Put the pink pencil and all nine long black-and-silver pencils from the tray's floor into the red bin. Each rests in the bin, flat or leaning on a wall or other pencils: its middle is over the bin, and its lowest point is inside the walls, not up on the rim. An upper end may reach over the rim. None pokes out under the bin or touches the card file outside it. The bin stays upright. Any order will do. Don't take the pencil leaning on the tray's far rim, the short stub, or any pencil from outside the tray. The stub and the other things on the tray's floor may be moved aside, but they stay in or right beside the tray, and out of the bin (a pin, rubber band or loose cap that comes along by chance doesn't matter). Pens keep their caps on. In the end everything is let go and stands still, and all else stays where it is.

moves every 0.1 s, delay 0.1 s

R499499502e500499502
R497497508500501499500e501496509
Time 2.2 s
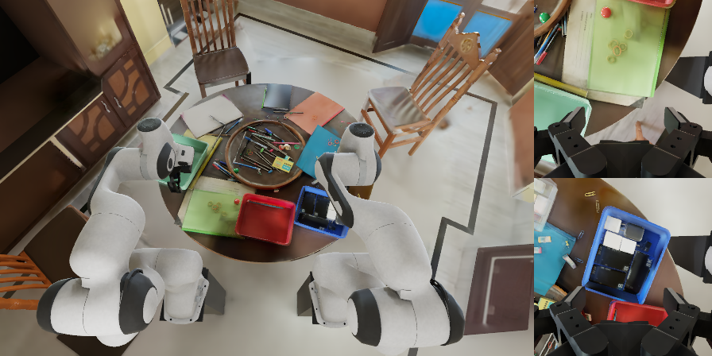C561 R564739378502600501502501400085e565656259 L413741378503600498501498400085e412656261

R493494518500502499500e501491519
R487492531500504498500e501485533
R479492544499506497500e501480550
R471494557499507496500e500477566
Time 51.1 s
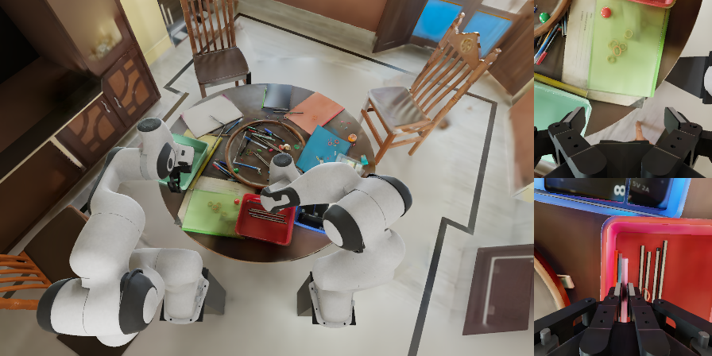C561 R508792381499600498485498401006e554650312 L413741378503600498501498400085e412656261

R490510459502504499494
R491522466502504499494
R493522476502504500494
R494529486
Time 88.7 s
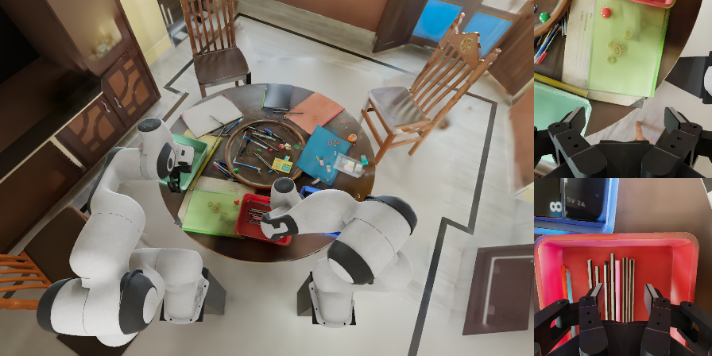C561 R510795361500600500481500402045e554648295 L413741378503600498501498400085e412656261

R502497498
R501498499
hold
hold
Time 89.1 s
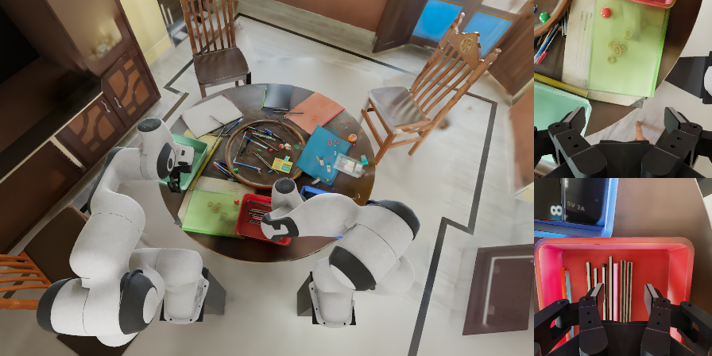C561 R511794360500600501482501402045e554648293 L413741378503600498501498400085e412656261

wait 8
R497500502e499500505
R489498508499501502500e499500511
R479495516498501503500e497500521
R465491528497502505500e496501533
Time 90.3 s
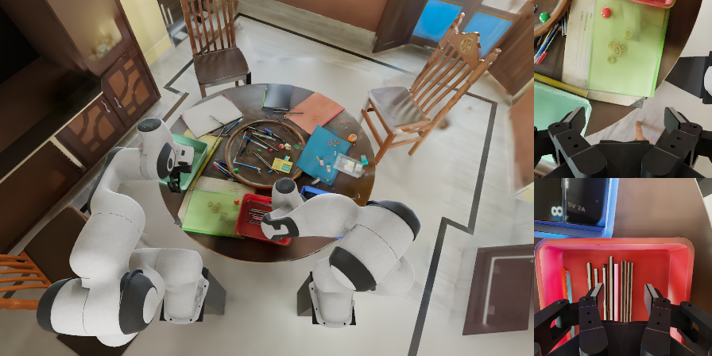C561 R511794361500600501481501402045e554648293 L413741378503600498501498400085e412656261

R454488540496503506500e494503546
R447487552495504506500e493506558
R445488565494505506500e491510569
R447490577494507505500e490516578
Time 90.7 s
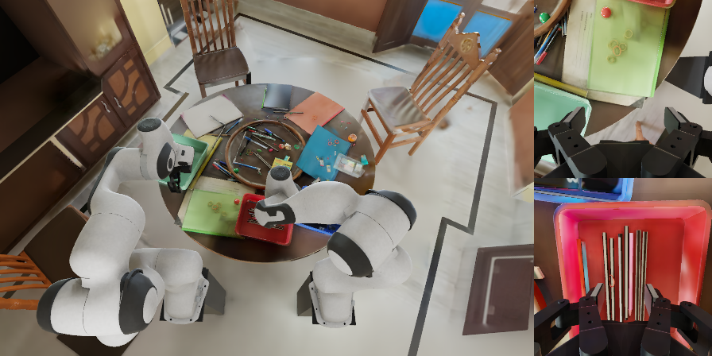C561 R500789371493600499479498402045e554649302 L413741378503600498501498400085e412656261

R453494588494509504500e489522584
R461499599495511503500e490529588
R471504607496513502500e492536590
R482510613496514501500e493543589
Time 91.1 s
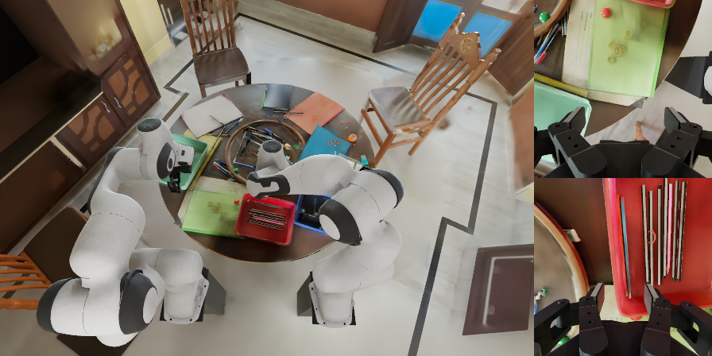C561 R488784395488599497473493404045e552653320 L413741378503600498501498400085e412656261

R494516615497515499500e494549586
R506522615498515497500e495554582
R516527612499515495500e496558575
R524530605500515494500e497560568
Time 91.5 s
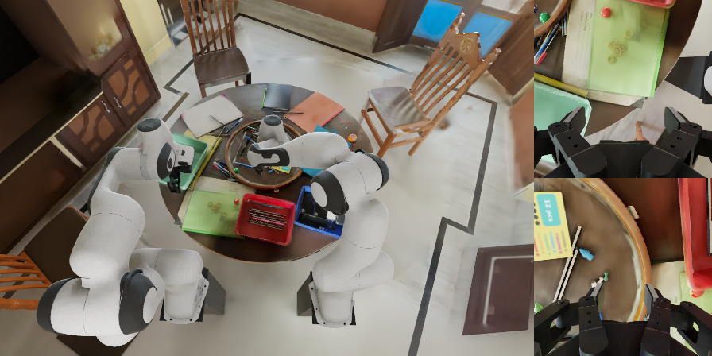C561 R489786426487599497460492409045e551664341 L413741378503600498501498400085e412656261

R530531597501515493500e498560560
R532530586501515492500e499558552
R532528575502513492500e499554543
R528524562502512492500e499548535
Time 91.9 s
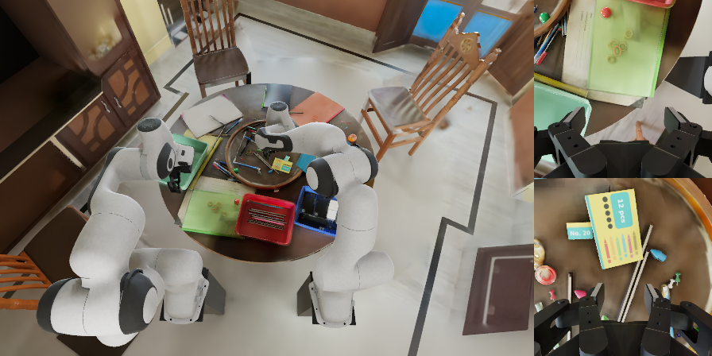C561 R500794451493600498449495414045e551677356 L413741378503600498501498400085e412656261

R522519550502510494500e499540527
R514513536502507495500e498531519
R506507524501505497500e498521513
R501502516501504497500
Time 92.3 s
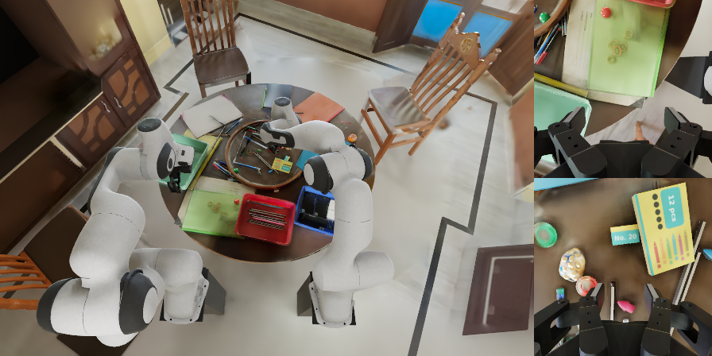C561 R508800463498600499442498418045e551687363 L413741378503600498501498400085e412656261

R499500511501503497500
R499499509502503497500
R499500508502503498500
R499500508502503498500
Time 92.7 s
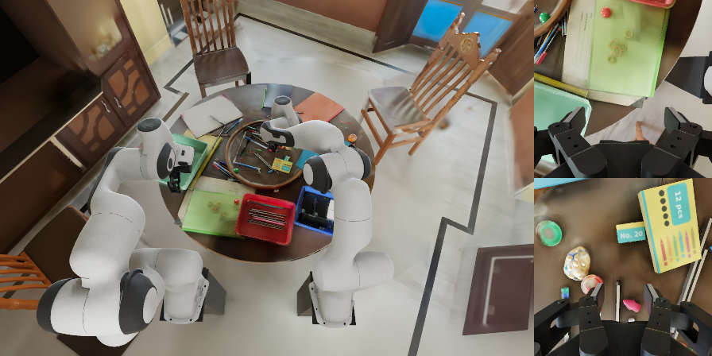C561 R508800464498600499442498419045e551688364 L413741378503600498501498400085e412656261

R499501507
R499501505
R499501503
hold
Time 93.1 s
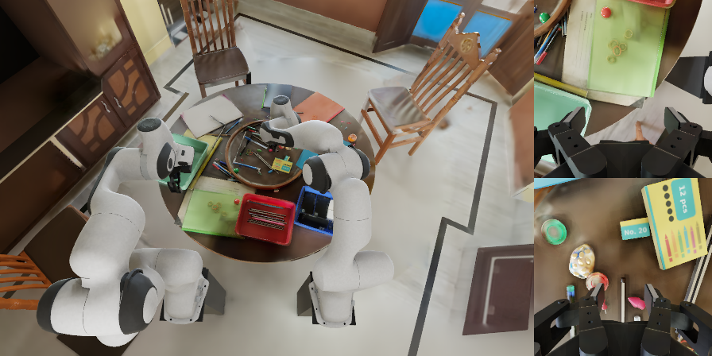C561 R508800466500600501440500420045e550689365 L413741378503600498501498400085e412656261

hold
hold
hold
hold
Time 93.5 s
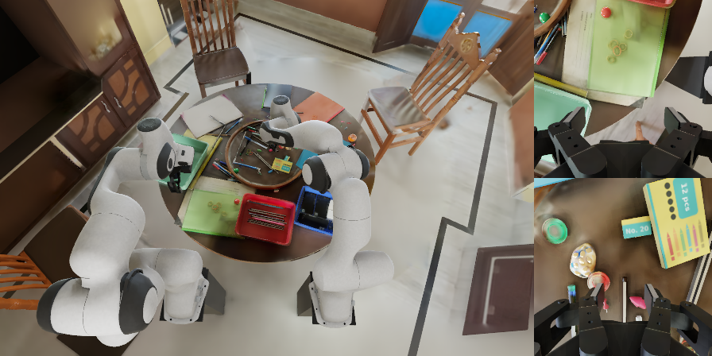C561 R508800467500600501440501420045e550690365 L413741378503600498501498400085e412656261

hold
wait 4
R501504499499500500470
R501507499499500500470
R500507500500500500473
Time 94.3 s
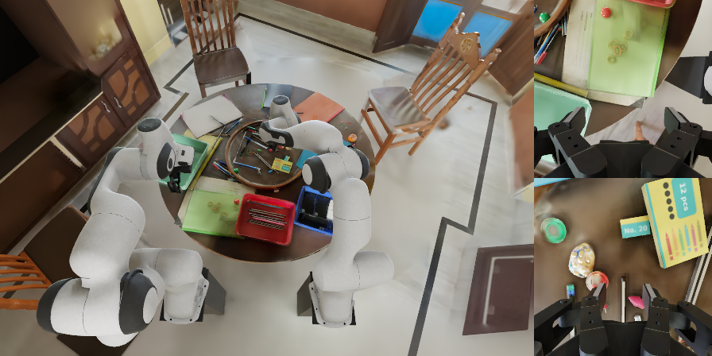C561 R508801466500600500440500420036e550690365 L413741378503600498501498400085e412656261

R500509501500499500483
R499511502500499500492
R499510502
R499510503
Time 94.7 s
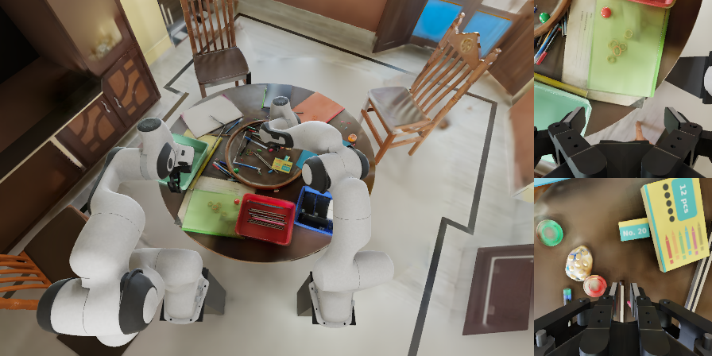C561 R508803466501600499440500420015e550691365 L413741378503600498501498400085e412656261

R498509504
R498507505
R498506505
R498505505
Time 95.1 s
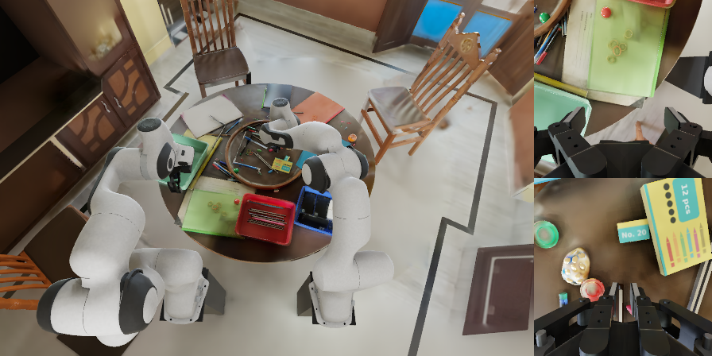C561 R508804465501600498440499420015e550692366 L413741378503600498501498400085e412656261

R498504505
R498503505
R498503506
R498502505
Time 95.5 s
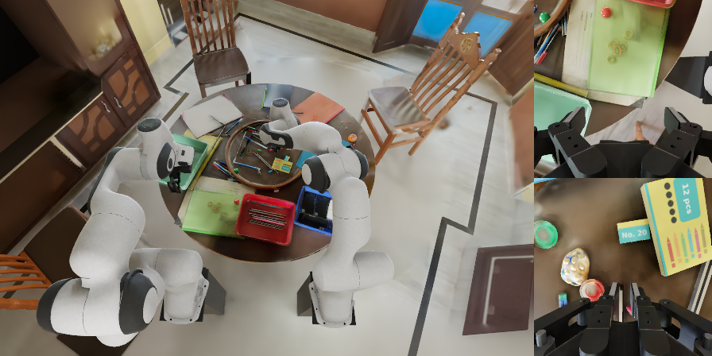C561 R508805465501600498440499420015e550692366 L413741378503600498501498400085e412656261

R498502505
R498502503
R499501502
hold
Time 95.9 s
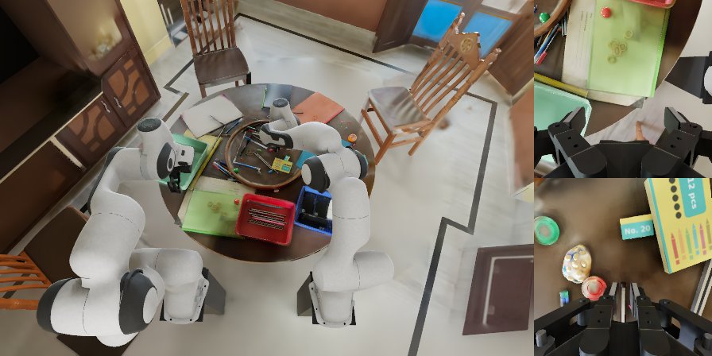C561 R508805466500600500440500420015e550693366 L413741378503600498501498400085e412656261

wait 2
R500501499
R500503499
R501504499
R501506499
R501506500
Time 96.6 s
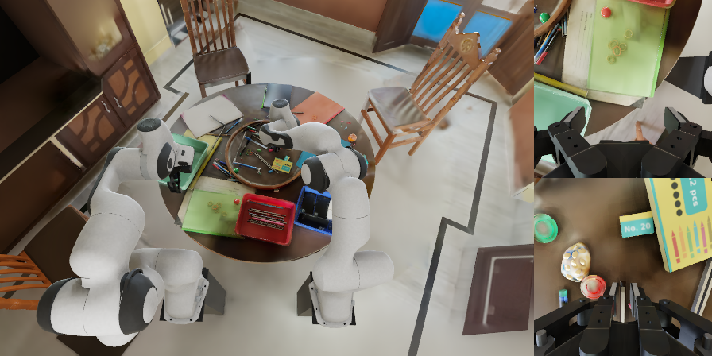C561 R507806467500600500440500420015e550693367 L413741378503600498501498400085e412656261

R501505500
R501505500
R501504500
R502504500
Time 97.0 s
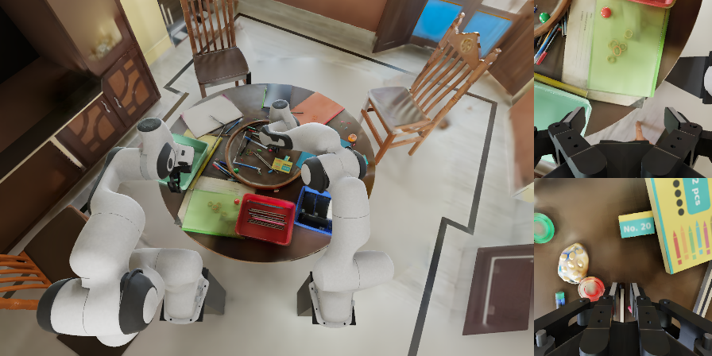C561 R507808466500600500440500420015e550694367 L413741378503600498501498400085e412656261

R502504500
R502503501
R502502501
R502502501500500500485
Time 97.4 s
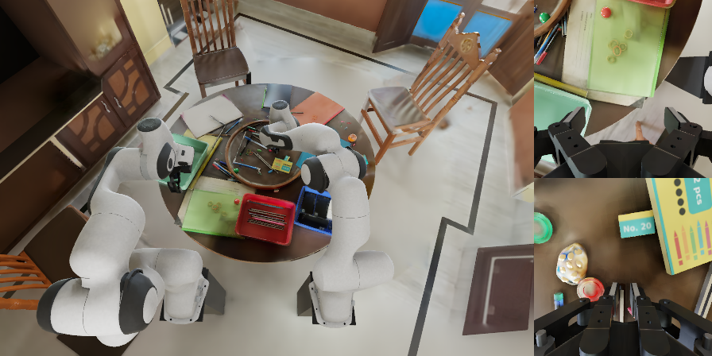C561 R507808466500600500440500420015e550694367 L413741378503600498501498400085e412656261

R502502500500500500485
R502502500500500500489
R502502500500500500493
R502502500500500500493
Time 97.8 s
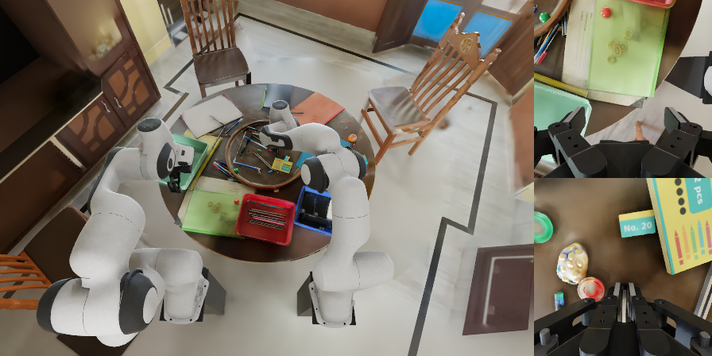C561 R508808467500600500440500420007e550694367 L413741378503600498501498400085e412656261

R502502500500500500493
R502502500
R502502499
R501502499
R501502499
R501497499
R501493499
R501484499
R500474498
R500466498
R499460497
R499465495
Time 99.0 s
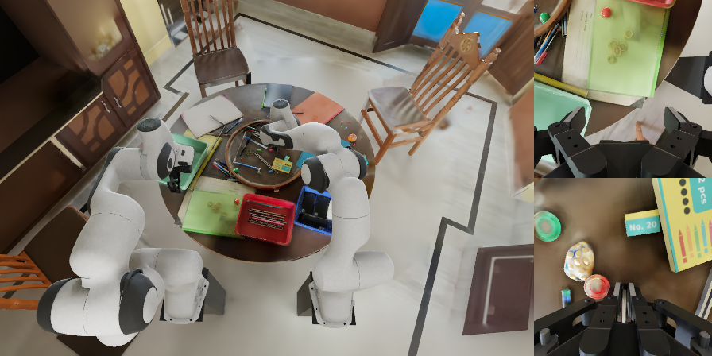C561 R508806468500600502440501420007e550694367 L413741378503600498501498400085e412656261

R500472492
R499480490
R499485489497501500493
R499487489497501500493
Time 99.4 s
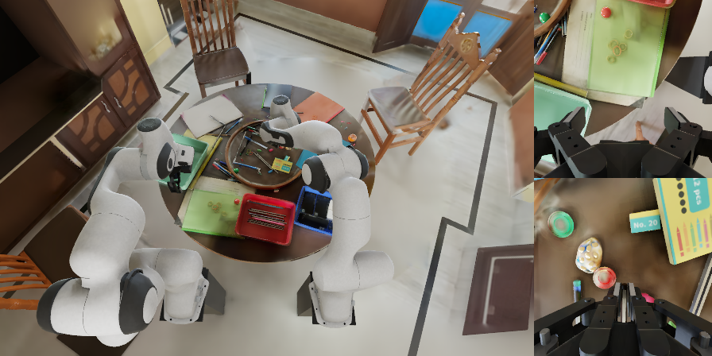C561 R508801469500600503440503420007e550691366 L413741378503600498501498400085e412656261

R499487489497501500493
R498487490
R498489492
R498493493
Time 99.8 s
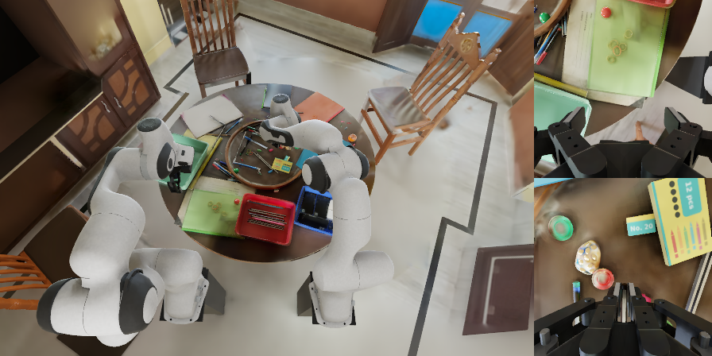C561 R508799468500600501440501420007e550690365 L413741378503600498501498400085e412656261

R499498495
R500502497
R501504499
R501503501
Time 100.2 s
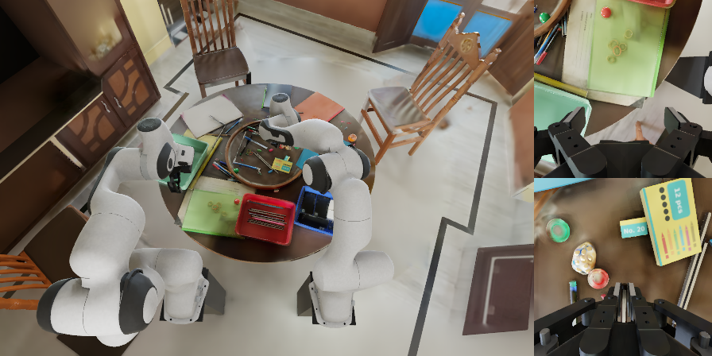C561 R508797466500600500440500420007e550688364 L413741378503600498501498400085e412656261

R500502503
R500500504
R499500504
R498500503
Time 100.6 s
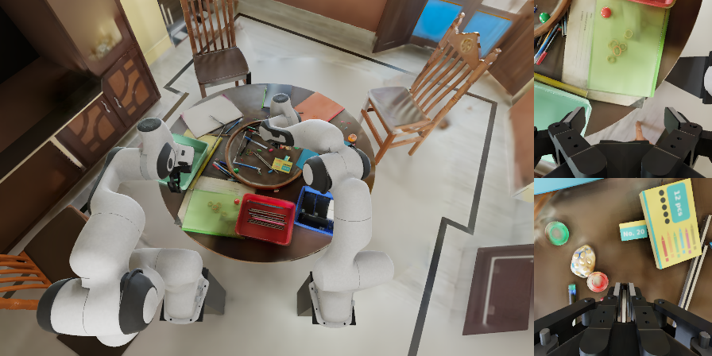C561 R508798466500600500440500420007e550688364 L413741378503600498501498400085e412656261

R498500503
R498500503
R499501503
R499501503
R499501503
R500501502
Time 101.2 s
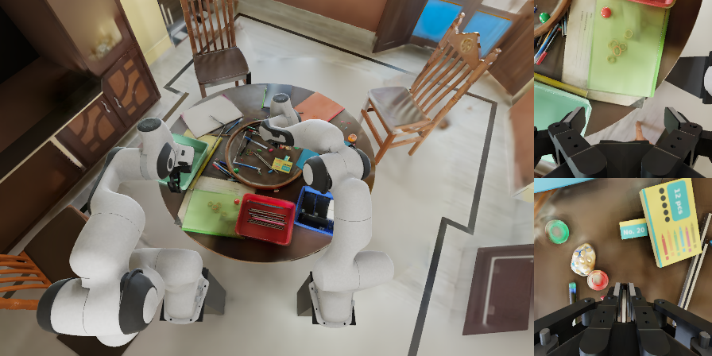C561 R508798466500600500440500420007e551688364 L413741378503600498501498400085e412656261

R500501502
R501498488500498500493
R502495474500496500493
R503492459500495500493
R505488447499493499493
R508486448499493499493
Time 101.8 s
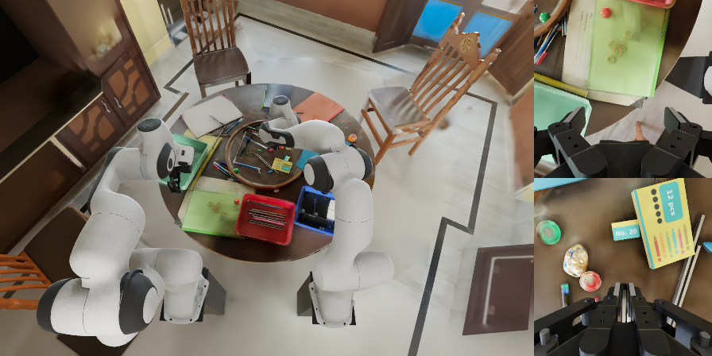C561 R507798462499600501441500419007e551685362 L413741378503600498501498400085e412656261

R510484445500493498493
R511484444500492499493
R512486444500492499493
R512487442500491499493
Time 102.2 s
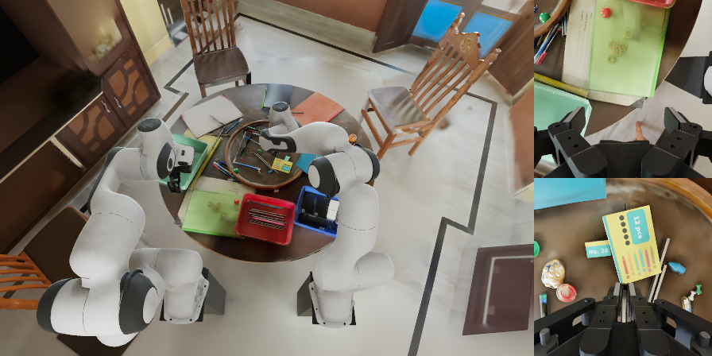C561 R506795450499600500444500417007e553676355 L413741378503600498501498400085e412656261

R513488440500491499493
R512489439500491499493
R512490438500491499493
R512491437500491500493
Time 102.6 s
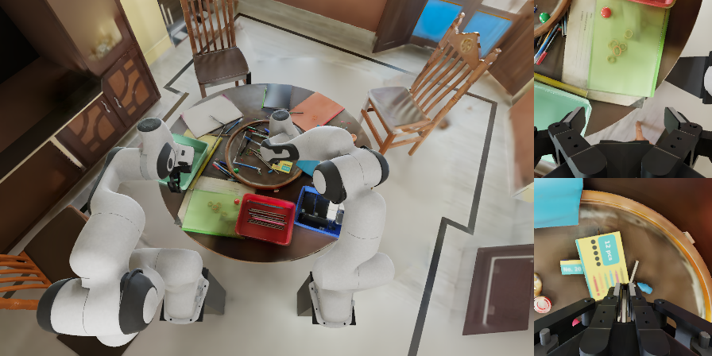C561 R507793436500600500450500414007e554667347 L413741378503600498501498400085e412656261

R512492438500491500493
R512493452501493500493
R512494453501493500493
R512495452501493500493
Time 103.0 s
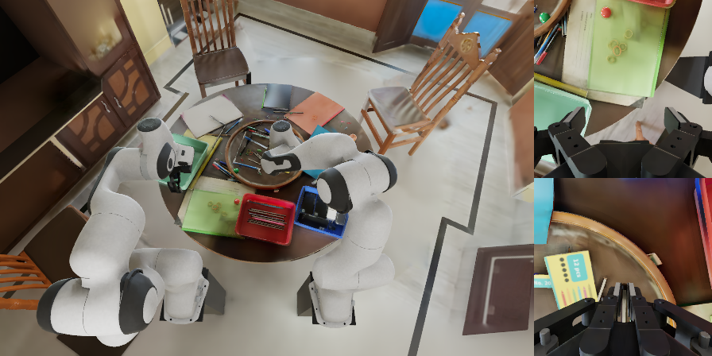C561 R508792422500600500455500411007e555661338 L413741378503600498501498400085e412656261

R511496446500492500493
R511495457500494500493
R511495455501494500493
R511494454501493500493
